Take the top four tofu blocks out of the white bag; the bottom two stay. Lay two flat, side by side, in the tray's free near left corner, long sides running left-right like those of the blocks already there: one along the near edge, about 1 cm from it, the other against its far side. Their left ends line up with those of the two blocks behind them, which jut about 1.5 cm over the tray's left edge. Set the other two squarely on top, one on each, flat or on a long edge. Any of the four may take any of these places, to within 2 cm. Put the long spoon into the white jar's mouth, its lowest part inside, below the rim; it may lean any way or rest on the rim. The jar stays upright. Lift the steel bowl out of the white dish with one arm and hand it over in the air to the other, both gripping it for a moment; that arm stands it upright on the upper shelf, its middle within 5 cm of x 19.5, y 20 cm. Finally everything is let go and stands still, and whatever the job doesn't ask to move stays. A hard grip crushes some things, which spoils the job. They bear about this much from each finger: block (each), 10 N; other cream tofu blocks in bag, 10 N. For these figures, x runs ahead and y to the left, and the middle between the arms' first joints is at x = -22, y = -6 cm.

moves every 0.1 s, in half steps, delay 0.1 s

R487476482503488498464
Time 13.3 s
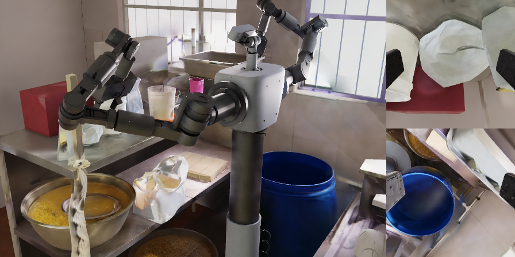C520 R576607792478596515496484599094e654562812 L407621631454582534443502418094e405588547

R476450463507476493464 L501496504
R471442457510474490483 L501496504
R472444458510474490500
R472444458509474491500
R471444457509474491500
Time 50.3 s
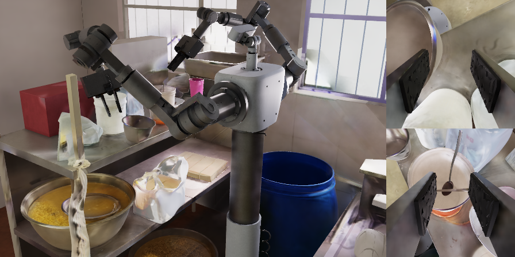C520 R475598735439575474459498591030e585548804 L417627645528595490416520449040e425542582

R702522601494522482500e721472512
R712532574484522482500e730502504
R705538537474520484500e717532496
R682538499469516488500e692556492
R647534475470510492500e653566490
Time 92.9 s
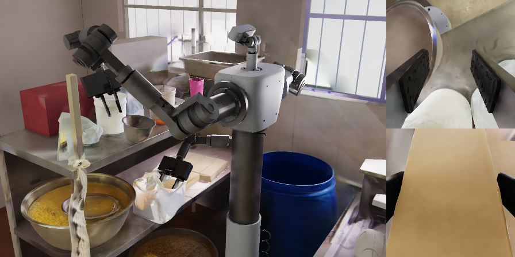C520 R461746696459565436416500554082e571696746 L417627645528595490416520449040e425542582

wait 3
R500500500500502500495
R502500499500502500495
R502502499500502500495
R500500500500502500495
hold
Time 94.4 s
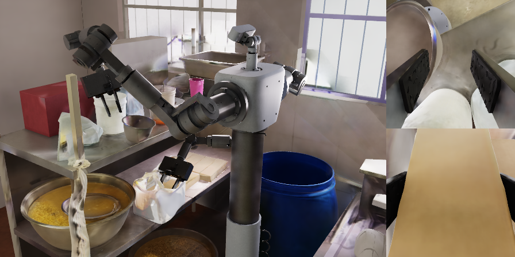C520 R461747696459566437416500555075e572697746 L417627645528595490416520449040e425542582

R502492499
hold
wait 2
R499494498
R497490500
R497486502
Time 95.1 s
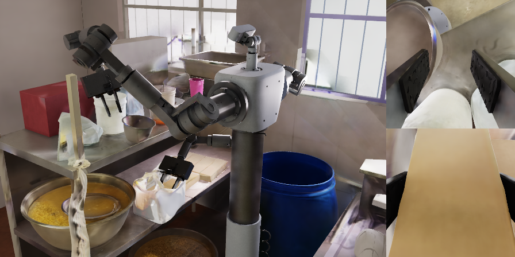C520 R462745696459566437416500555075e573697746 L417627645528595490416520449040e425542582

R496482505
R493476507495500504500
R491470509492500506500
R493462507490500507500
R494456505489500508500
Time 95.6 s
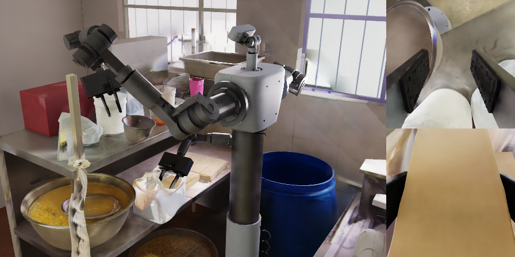C520 R461739697458562434416501555075e572696748 L417627645528595490416520449040e425542582

R496448501487500509500
R497440500485500511500
R500430503483500515500
R501424504482500516500
R501458502490500507500
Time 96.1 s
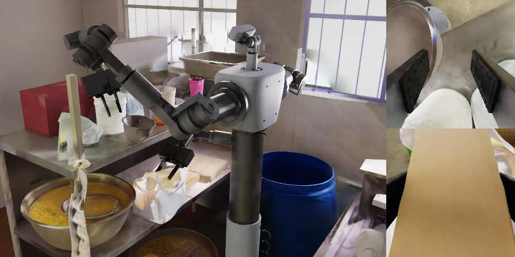C520 R460721697452545425416500554075e575697748 L417627645528595490416520449040e425542582

R500492500
hold
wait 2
R513512525e511504509
R558540587502500496500e544514527
R610568652506500491500e580522548
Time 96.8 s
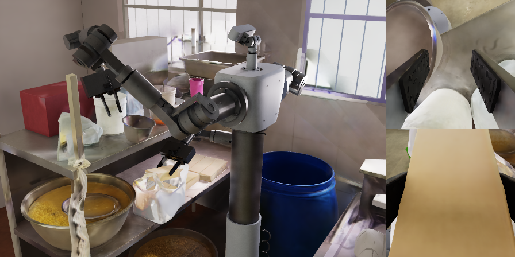C520 R463721702452545425416500554075e578698750 L417627645528595490416520449040e425542582

R653578688510498490500e605522562
R672566686511496492500e611514565
R656544654513496493500e598506557
R603522594509498496500e565500535
R540508535e525500514
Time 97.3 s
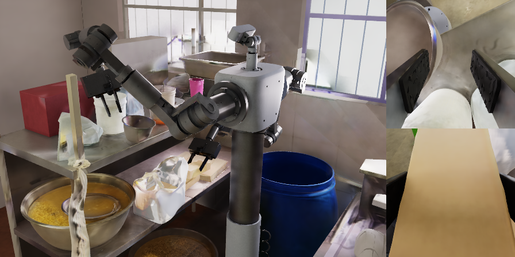C520 R501736745457555428415501552075e601702764 L417627645528595490416520449040e425542582

R506502505
hold
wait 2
R494550502506500495500e494502492
R493646500519500489500e487506472
R504662495521500488500e488508467
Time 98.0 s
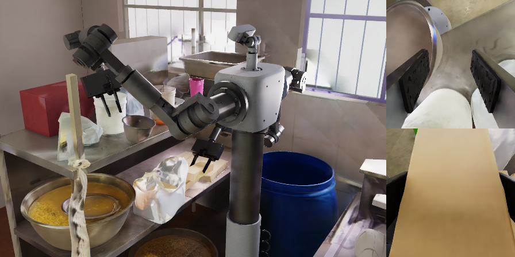C520 R503746748458560431415500552075e604702764 L417627645528595490416520449040e425542582

R507576493509500491500e494504482
R502512496
hold
hold
hold
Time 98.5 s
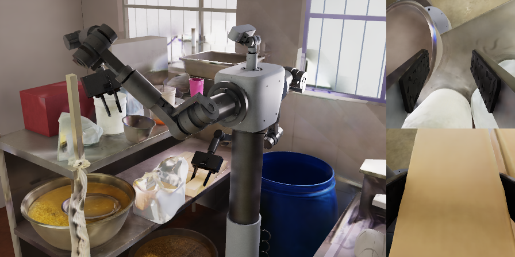C520 R504761747462566435414501551075e602703761 L417627645528595490416520449040e425542582

R496508505
R494514509
R494514509500500503500
R496510505
R494504505
R489500508
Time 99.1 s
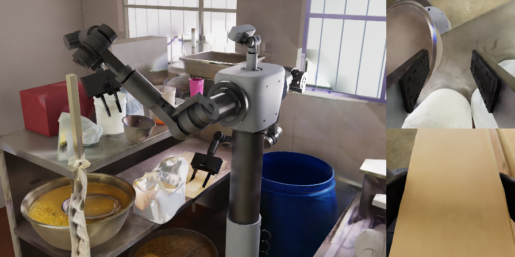C520 R503764749461565435415501552075e600703761 L417627645528595490416520449040e425542582

R490500510
R490500507
R492502506
R494500505
R494500505
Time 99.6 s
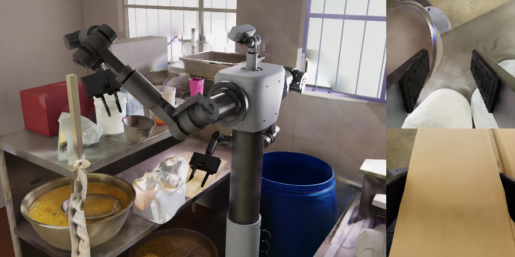C520 R501764750461565435414501551075e598702763 L417627645528595490416520449040e425542582

R494500505
R494500505
R492500503
R492500503
R495500504
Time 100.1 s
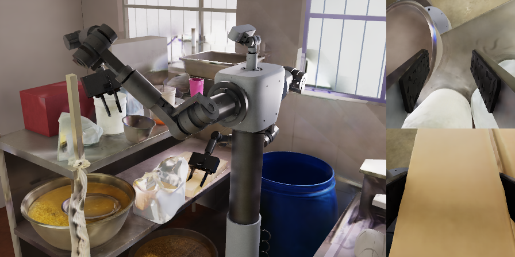C520 R500765751462565435414501551075e596701763 L417627645528595490416520449040e425542582

R495500504
R495500504
R497500502
R498502501
R500504500
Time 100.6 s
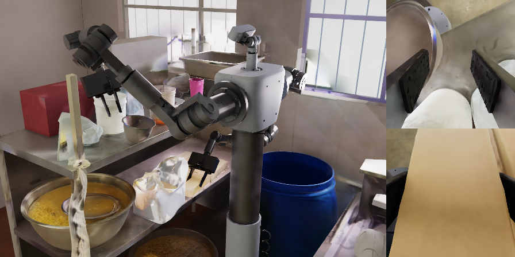C520 R499765752462565435414500551075e595701764 L417627645528595490416520449040e425542582

R500504500
R500504500
R500506500
R500506500
R502504499
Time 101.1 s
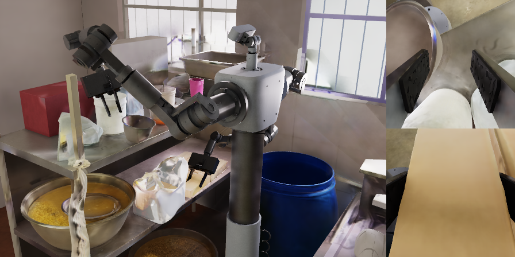C520 R499766752461565435414500551075e595701764 L417627645528595490416520449040e425542582

hold
hold
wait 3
R500504500
R500506500
R500504500
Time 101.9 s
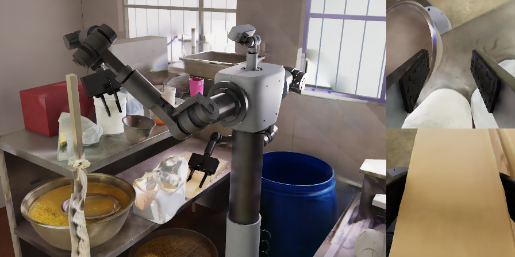C520 R499767752461565435414500552075e595701764 L417627645528595490416520449040e425542582

hold
hold
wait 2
R500500500500500500509
R500500500500500500509
hold
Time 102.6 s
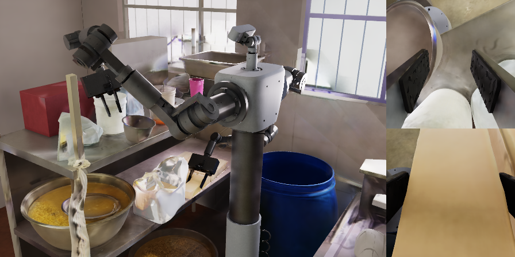C520 R499767751461565435414501551082e595701764 L417627645528595490416520449040e425542582

hold
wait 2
R500470500
R500440500
R503426493507500513500
R507418485515500524500
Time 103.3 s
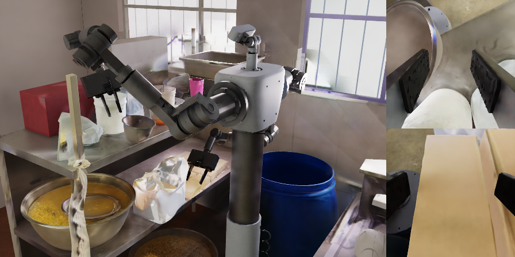C520 R497757752459565436415497552083e597702763 L417627645528595490416520449040e425542582

R510416480517500527500
R511418477516500528500
R509418479516500528500
R509420479517500527500
R506456488511500515500
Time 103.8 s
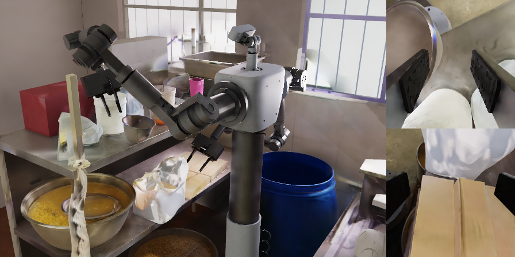C520 R498733747442561446420466549083e611705757 L417627645528595490416520449040e425542582

R503492498
hold
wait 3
R484504492497500500500e487500499
R440506472492504499500e455500493
R387508443486506498500e417496484
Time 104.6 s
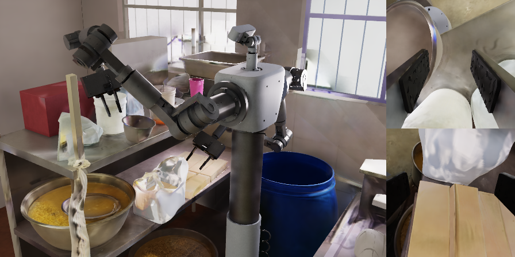C520 R496731744440560447421464549083e611705755 L417627645528595490416520449040e425542582

R349506412485504496500e386488479
R338502385488502497500e372478477
R347498371496498498500e375468474
R371496374503496498500e386464476
R403494397504496499500e409466480
